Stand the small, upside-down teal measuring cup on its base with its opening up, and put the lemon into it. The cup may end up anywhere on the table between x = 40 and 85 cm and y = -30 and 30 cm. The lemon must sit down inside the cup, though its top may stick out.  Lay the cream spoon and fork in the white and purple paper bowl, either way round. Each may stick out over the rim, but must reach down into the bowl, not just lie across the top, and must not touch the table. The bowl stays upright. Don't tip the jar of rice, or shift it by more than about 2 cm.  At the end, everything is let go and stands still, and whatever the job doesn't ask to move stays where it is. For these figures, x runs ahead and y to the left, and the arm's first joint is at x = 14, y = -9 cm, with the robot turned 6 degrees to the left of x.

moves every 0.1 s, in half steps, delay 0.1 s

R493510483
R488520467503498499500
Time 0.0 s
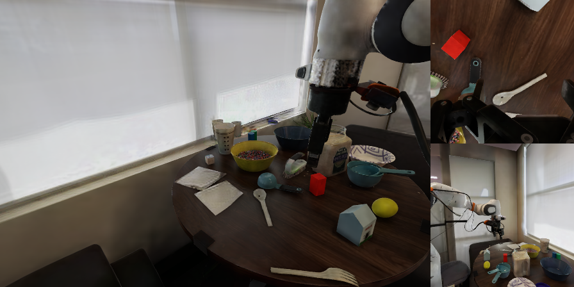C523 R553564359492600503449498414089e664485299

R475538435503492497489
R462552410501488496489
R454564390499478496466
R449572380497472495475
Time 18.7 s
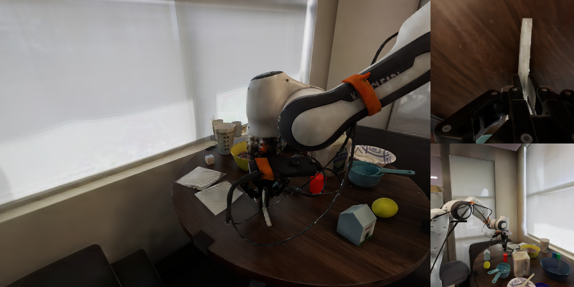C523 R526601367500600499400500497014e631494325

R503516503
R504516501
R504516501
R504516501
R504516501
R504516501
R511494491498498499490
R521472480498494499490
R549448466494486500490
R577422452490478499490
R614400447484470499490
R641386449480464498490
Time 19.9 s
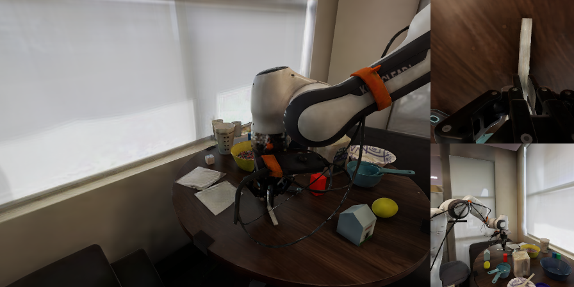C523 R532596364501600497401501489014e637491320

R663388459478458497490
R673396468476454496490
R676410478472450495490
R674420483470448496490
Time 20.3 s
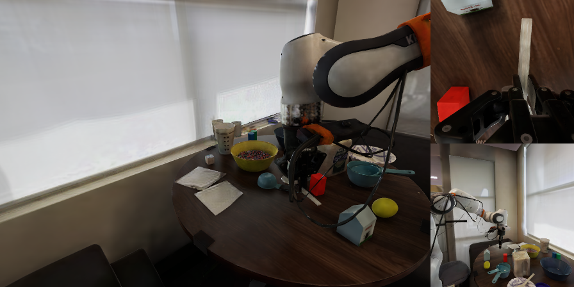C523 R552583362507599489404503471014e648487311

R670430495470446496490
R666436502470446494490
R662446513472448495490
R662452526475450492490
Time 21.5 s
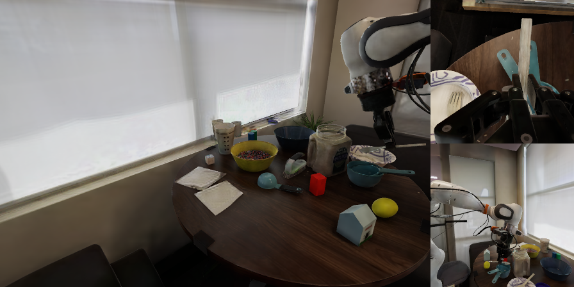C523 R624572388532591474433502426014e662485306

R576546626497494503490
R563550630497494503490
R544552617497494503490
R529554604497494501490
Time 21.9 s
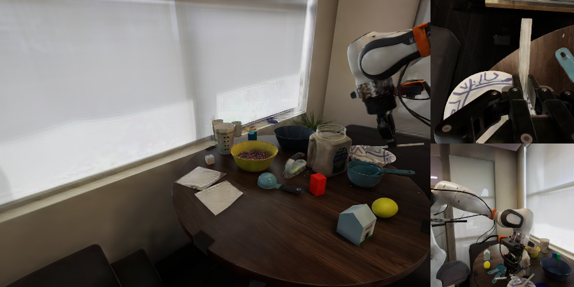C523 R638581404531591473434501425014e660486315

R512552578499494502490
R503548556499494502490
R496536537499494502490
R493530521499494504490
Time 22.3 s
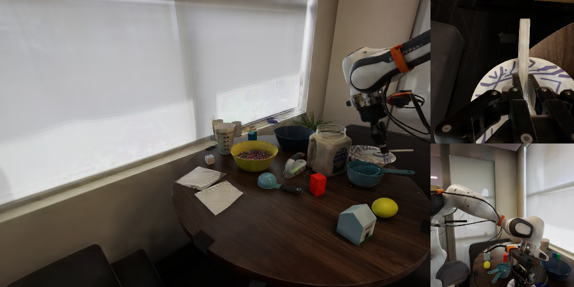C523 R642590414532591473434501425014e656488325

R494520513499496504490
R494506511499496504490
R495496509501496504490
R495490509501496504490
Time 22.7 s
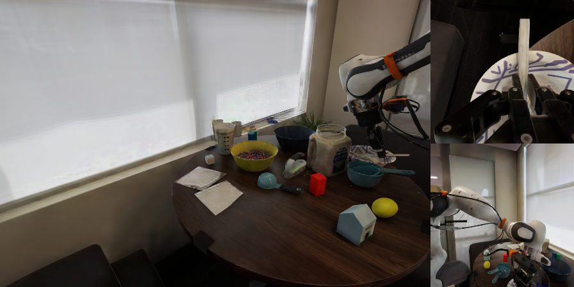C523 R641595415533590473435501424014e654489328

R495490509501496504490
R495490509501496504490
R496490507
R496490505
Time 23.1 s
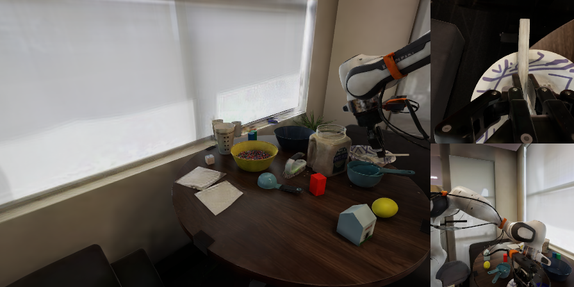C523 R641594416533591473435501424014e654489328

R497492503
R496496499
R497498497
R497500495
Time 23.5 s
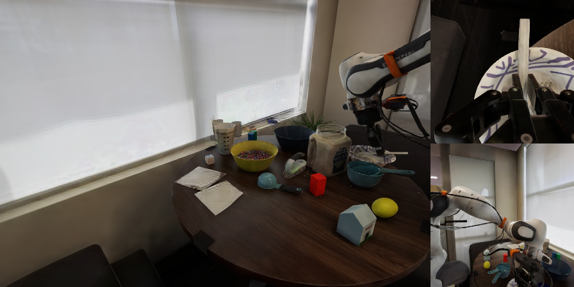C523 R641593417532591474436501423014e655489328

R497500495
R497500495
R497500495
R497500495
R499500496
R499498496
R501498496
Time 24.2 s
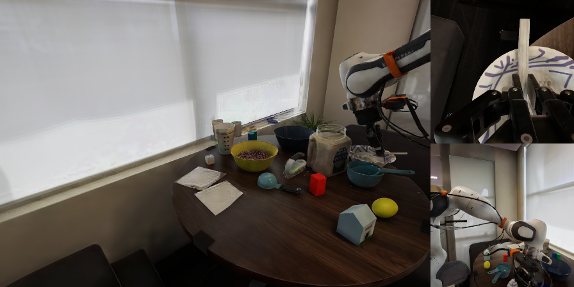C523 R641593417532591474436500423014e655489328

R501498496
R501500496
R501500496
R501500496
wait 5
R501500498500500500514
R500500500500500500513
R500500500500500500513
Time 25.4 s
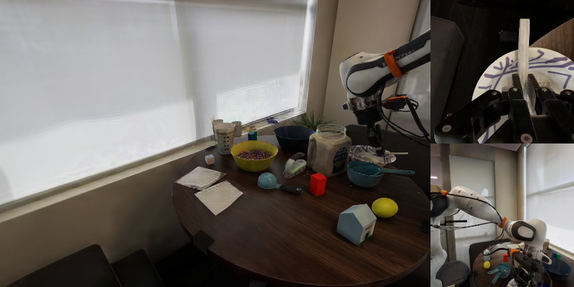C523 R641593417532591473436500423018e655489328

R500500500500500500506
R494480498
R487460496
R468424489
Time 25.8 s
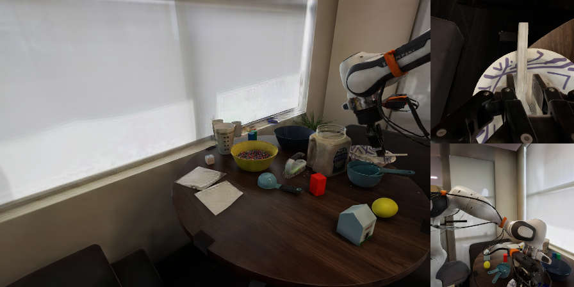C523 R641592416532591473436500423027e655489327

R447396487502500501500
R419376484507498504500
R399370480510500508500
R382376474517502514500
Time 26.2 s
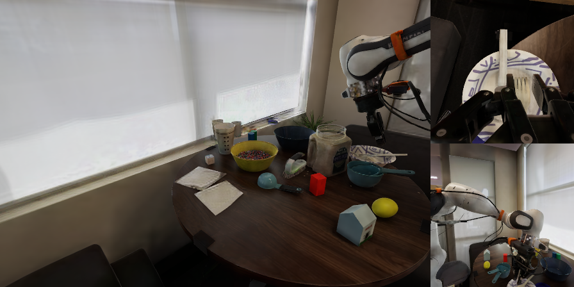C523 R634579413530592474437498423027e656487322

R373384471519502519500
R364400466525502525506
R359412462529504528506
R351434460531504533507
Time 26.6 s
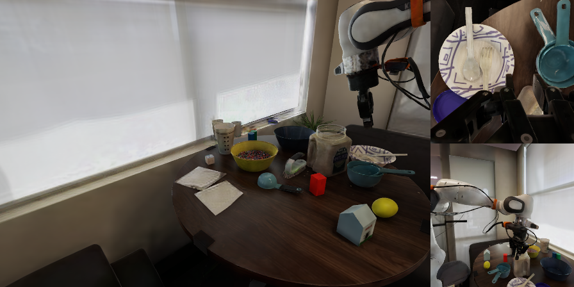C523 R616561407519597483438498422031e659486314

R344452462534504537500
R344482457534504537505
R344504451534504537500
R347532446531504535505
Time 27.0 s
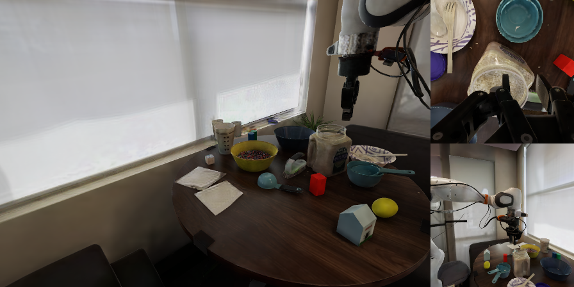C523 R592552401500600498439499421038e663485305

R353552441529504533500
R368580442523504526500
R378598441518504521500
R394616444512504514500
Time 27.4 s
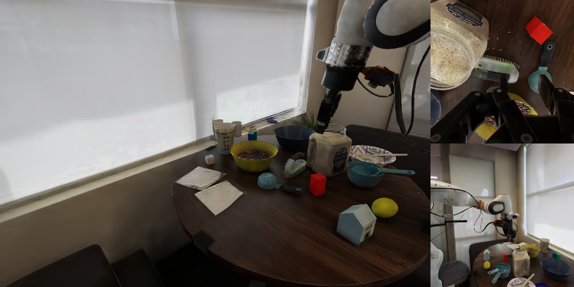C523 R570559392485598511439500420041e665485299

R403626449507504511500
R418626461504504506500
R430624471503504505500
R446604484
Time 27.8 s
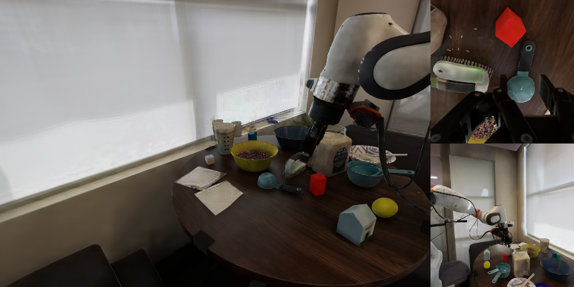C523 R558577383481597514439500421041e662485300

R458584493
R470552501
R475526505
R479510506
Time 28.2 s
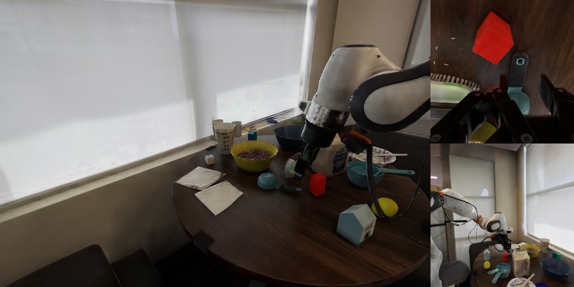C523 R554589381480597514439498421041e657485304

R482504505
R482504505
R482504505
R484506503
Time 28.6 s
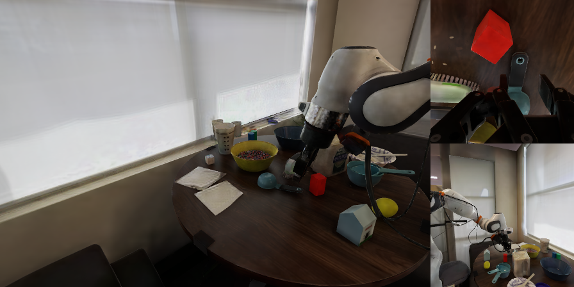C523 R553589381479597515438499421041e657485305

R489506503
R492506504
R497502503
R499498504
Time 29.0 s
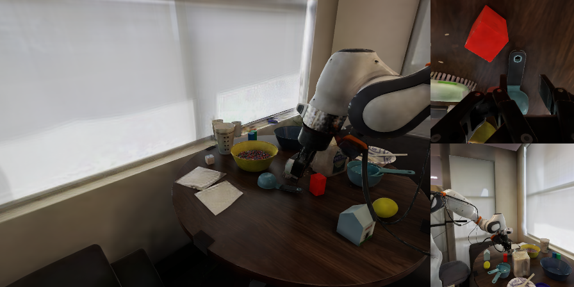C523 R552590381479597516438500421041e656485305

R499496504
R499496502
hold
hold
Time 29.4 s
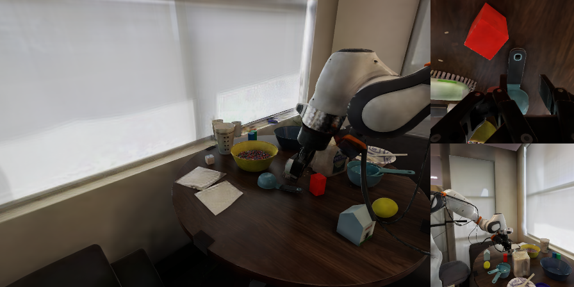C523 R552589381479596516438500421041e656485306

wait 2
R501518503
R501534504499502497500
R498552508
R495562509500504500500
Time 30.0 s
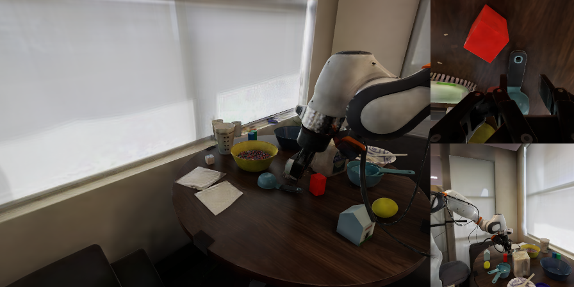C523 R552591381480597515438500422041e655485307

R495558509
R498550506
R503532503
R506516502
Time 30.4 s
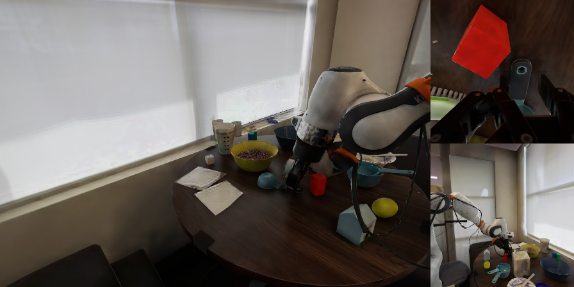C523 R550599382481597515437500422041e651486311

R508504502
R508500501
R508500501
R510500501
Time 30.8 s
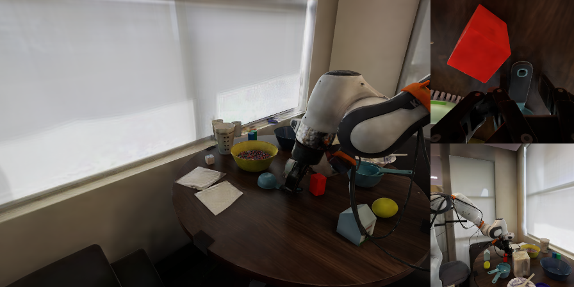C523 R550601383481597515437499422041e650486312

R509500499
R507498498
R505496497
R503496497
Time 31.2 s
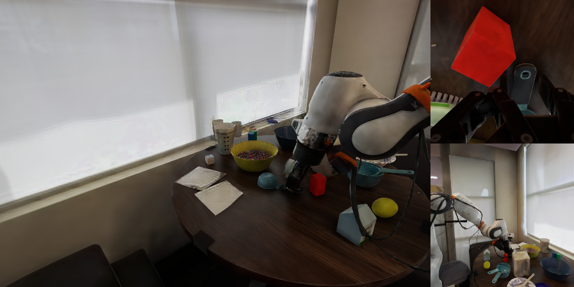C523 R551601383480597516437500423041e650486312

R503496497
hold
hold
hold
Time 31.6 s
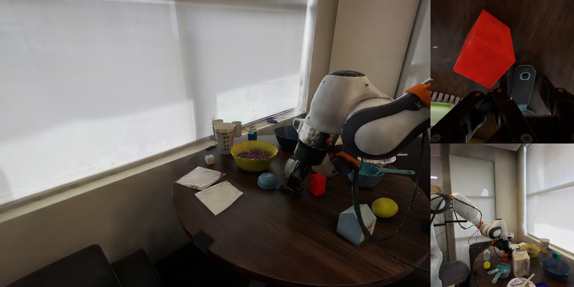C523 R551601383480597516437500423041e651486311

hold
hold
R497502501500500500460
R497502501500500500460
R497502501500500500462
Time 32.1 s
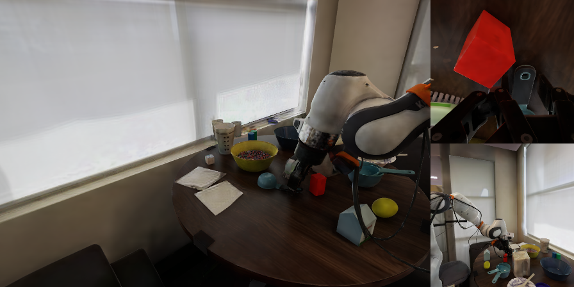C523 R551601383480597516437500423034e651486311

R497502501500500500472
R497502501500500500479
R497502501500500500479
R497502501500500500479
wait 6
R500484500496494494490
R502466501492488491490
R502436501482474477490
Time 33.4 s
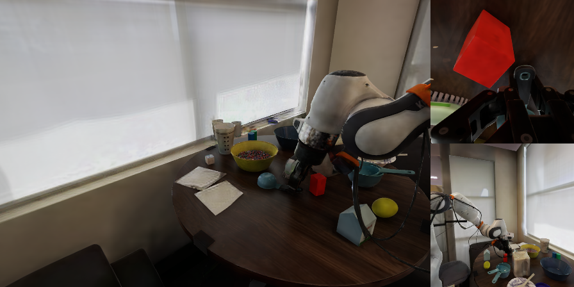C523 R551600383481597516437500422021e651486311

R502412501475460467490
R499394502469446452490
R495390503464436442490
R492398506466430432490
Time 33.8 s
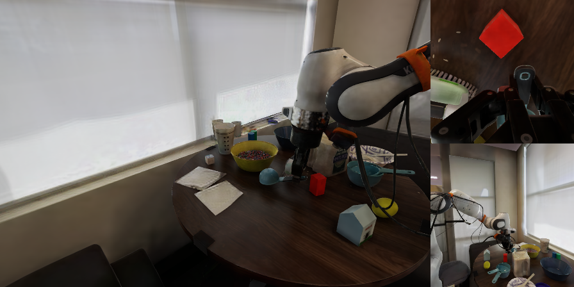C523 R554589382497600505452503412021e649487313

R487406506470426425490
R483416501476424420490
R480420496481422418490
R483422486490422415490
